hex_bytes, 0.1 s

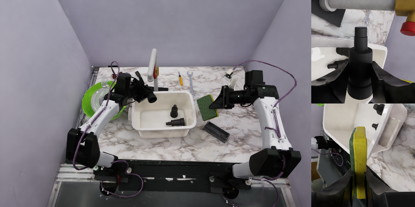R 246 692 417, -76 55 33, 64 68 34, 13. L -62 756 545, 51 56 66, 54 -80 26, 37. Camera 974, -2 85 53, 100 3 0

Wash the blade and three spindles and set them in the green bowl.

800800800800800800FFF7E97E77EC81A8257D8FFF
